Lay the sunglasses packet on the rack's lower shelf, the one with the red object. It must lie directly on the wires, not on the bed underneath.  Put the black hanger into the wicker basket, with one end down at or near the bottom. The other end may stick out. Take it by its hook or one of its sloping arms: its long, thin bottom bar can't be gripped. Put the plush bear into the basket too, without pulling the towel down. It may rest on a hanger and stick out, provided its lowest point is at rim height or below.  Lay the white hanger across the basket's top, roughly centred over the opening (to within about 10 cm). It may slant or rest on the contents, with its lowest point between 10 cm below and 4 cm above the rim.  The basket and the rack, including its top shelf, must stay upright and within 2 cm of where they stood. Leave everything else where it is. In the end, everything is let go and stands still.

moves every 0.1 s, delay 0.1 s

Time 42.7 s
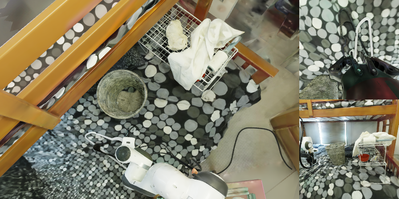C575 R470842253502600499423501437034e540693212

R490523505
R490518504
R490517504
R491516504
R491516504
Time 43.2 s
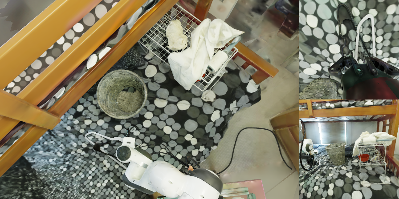C575 R470847253502600499423501437034e537696214

R491516504
R491516503
R491515503
R491514503
R492513503
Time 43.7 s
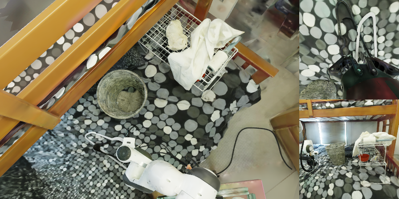C575 R470849253502600499423501437034e536697215

R492512504
R492511504
R492510503501500503465
R492509503501500503465
R492509503501500503468
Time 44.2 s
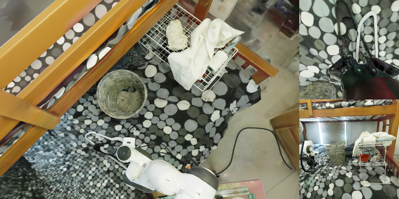C575 R470850253502600499423501437021e535698216

R492508503501500502479
R494508502501500502487
R495508502501500501488
R496508501500500501488
R500500500
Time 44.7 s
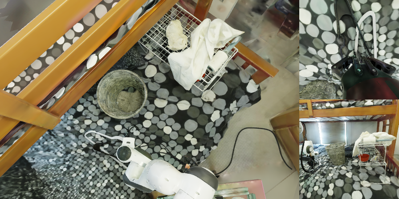C575 R469851254501600500423501436012e535699216

hold
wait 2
R500500500500500500516
R500500500500500500516
R500500500500500500516
R501500500500500500507
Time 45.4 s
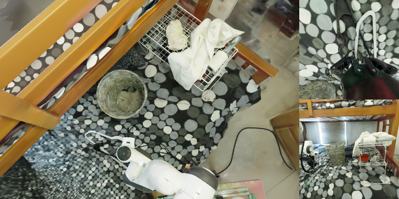C575 R468851254501600500423500436024e535699216

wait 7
R499501502
R498502504
R498502505
R497504506
R496505506
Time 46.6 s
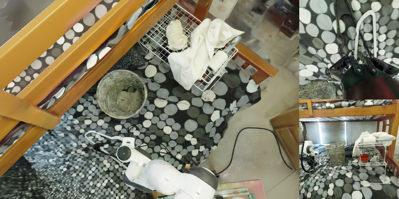C575 R468851254500600500423500437027e535699216

R496506505
R497506505
R498506504
R498506503
R498506503499499500472
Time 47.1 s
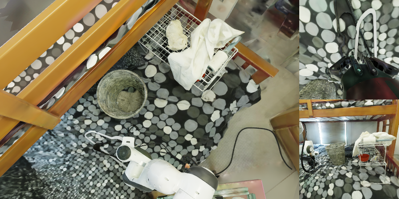C575 R468851255500600500423500437027e535699216

R498506503499499500472
R499506502499499500475
R499504500499499500485
R500500500500500500485
R500500500500500500485
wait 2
R492494496504500497490
R484488493508500495490
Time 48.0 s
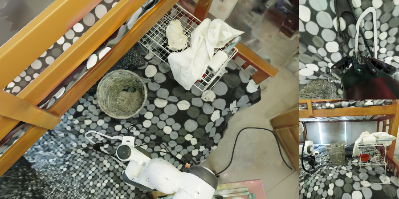C575 R468851256500600501422501437014e534699216

R470484491509500494490
R459481490508500493490
R467483493506501495490
R465484498504501496490
R464484500504501496490
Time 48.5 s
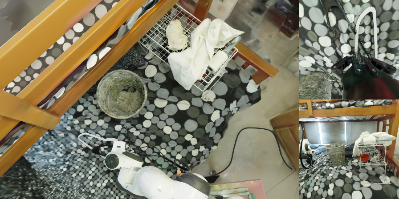C575 R456847252504599510423510437014e529701210

R469485502503501496490
R464483497502501497490
R461481493
R461481490
R457481486499501499490
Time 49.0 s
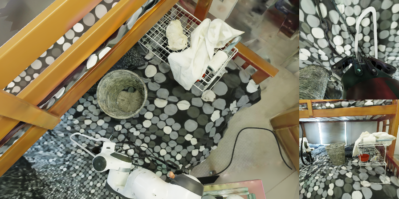C575 R445844253506599512423512437014e525704208

R455482482497501500490
R453483479496501501490
R465486483496502500490
R465489481495502500490
R462490478495502501490
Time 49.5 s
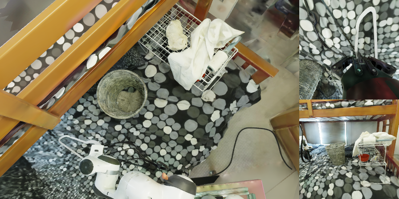C575 R429840248504599511424510436014e520710207

R455490475494501501490
R462490477495501501490
R460492477495501501490
R458495476494501501490
R454496475494501501490
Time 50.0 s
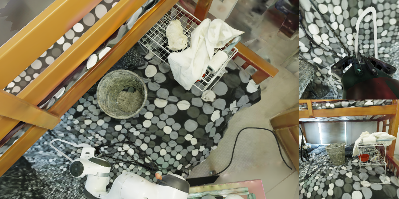C575 R418840243502600507424506436014e516716207

R462495478495501501490
R464499480494501501490
R468501481494501501490
R470502482494501501490
R476499485495501501490
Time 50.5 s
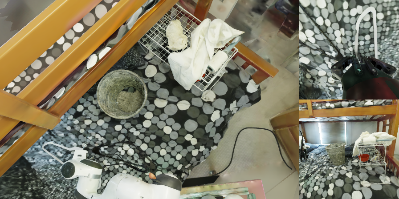C575 R406843238499600503423501436014e511726207

R482500486495500501490
R486500487495500501490
R489499488495500500490
R490498488495499500490
R491496488496499500490
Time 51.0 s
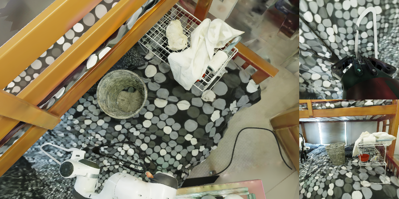C575 R401847237498600501423499437014e509733207

R493496489496499500490
R495498489496499500490
R496500489496499499490
R497501489497499499490
R497501489497499499520
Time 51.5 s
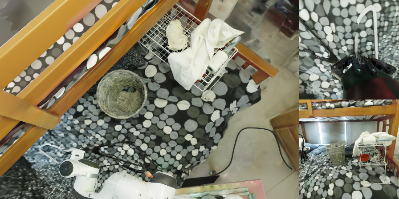C575 R400848237497600500422498437014e508735207

R498501489497499499520
R498501489497499499520
R497498489497499500512
R498497490497499499500
R499497491497499499500
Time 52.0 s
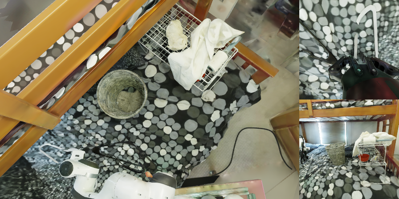C575 R399849236497600500422497437034e508736207

R499497491497499499500
R499497491497499499500
R499497492
R499497494
R499497497
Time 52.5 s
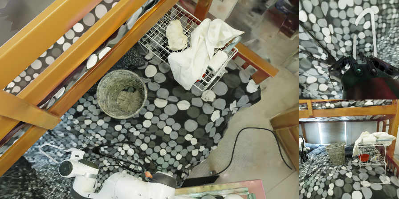C575 R399849235498600497423497437034e508737207

R499497499
R500497501
R500497502
R500497502
R500498502
R501498502
R501499501
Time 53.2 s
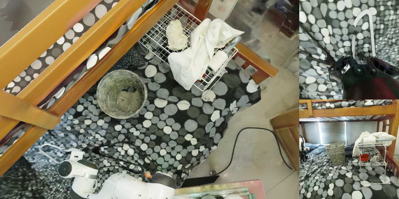C575 R399849234498600497423496436034e508736207

R501499501
R501499501
R501499501
R501499501
R501499501
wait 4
R503481501
R505464501
R519460503500498500500
R535464504
R546474503500497499500
R553483502500497499500
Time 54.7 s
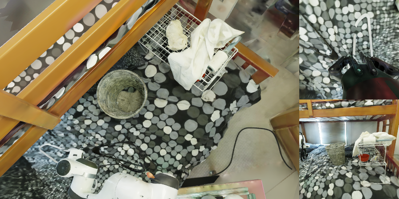C575 R403838237499600497424497435034e511727207

R555489501500497501500
R556493500500497502500
R557493500500496502500
R557492500501496502500
R556491500501496502500
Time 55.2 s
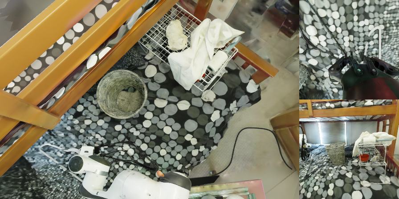C575 R419836240501600497426498433034e519713209

R555490499501496502500
R555490499501496503500
R554491499501496503500
R554491499501496503500
R553492499502496503500
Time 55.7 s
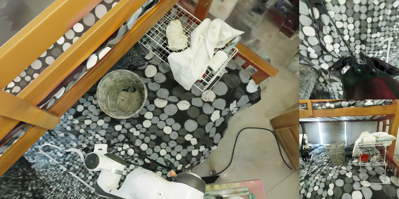C575 R438835243502600497429499430034e528701210

R552492499502496503500
R551492498502496503500
R551492499502496503500
R550493499502496504500
R550493499502496504500
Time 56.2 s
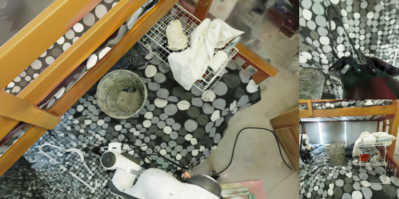C575 R457834245503600497431500427034e538693209

R550494498502496504500
R549494497502496504500
R549493497502496504500
R548493497502497504500
R545493497502497504500
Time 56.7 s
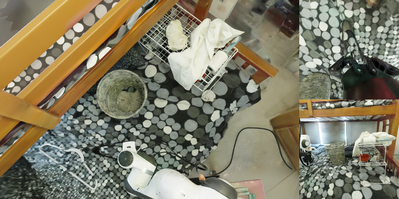C575 R476834246503600498435500424034e547686207

R532493497502498504500
R526493497502498504500
R521493497502498504500
R518494498502498504500
R516495499502498504500
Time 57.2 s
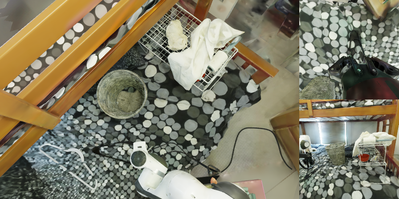C575 R490834246504600498437500423034e553682205

R513495499502499504500
R510495499502499504500
R508495500502499504500
R506495500503499504500
R506495500503499504500
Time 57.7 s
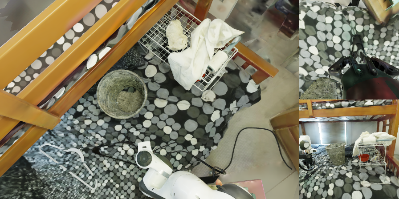C575 R496834246504600498438500422034e556681204

R506495500503499504500
R504495501502499504500
R501495502502499504500
R499495502502500504500
R497495501503500504500
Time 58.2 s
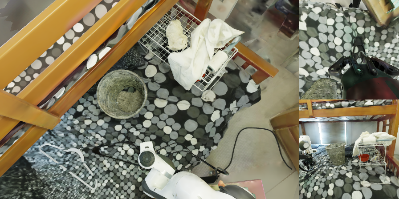C575 R498834245503600498438500421034e557680203

R497495501503500504500
R497495500503500504500
R498496500502500503500
R499497499
R499498499
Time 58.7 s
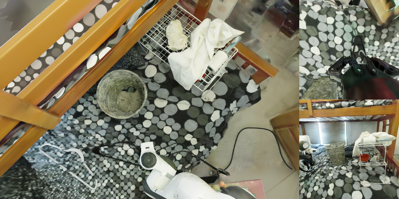C575 R498833246501600500438500421034e558680202

hold
hold
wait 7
R499516501
R498529501
R498533501
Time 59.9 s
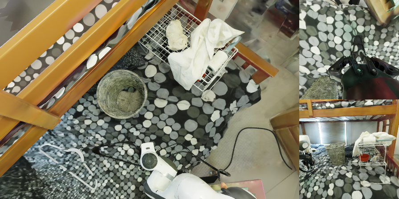C575 R497834245499600500438500421034e557680203

R499538502500500499493
R499537504500500499493
R498529505500500499495
R496525505
R495522505
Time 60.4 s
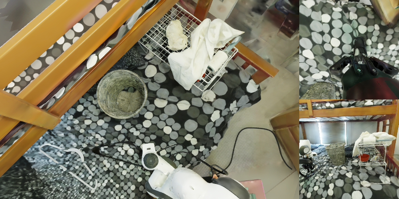C575 R498844244499600499439498421027e552685209

R495517506
R496515505
R496515505
R496514504
R496514504
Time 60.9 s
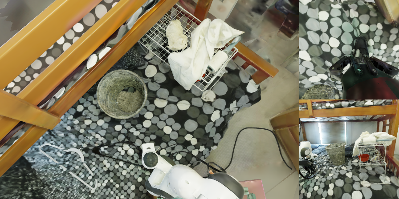C575 R498847245499600498439498421027e549687212

R497514503
R497513503
R497513504
R497512504
R497511504
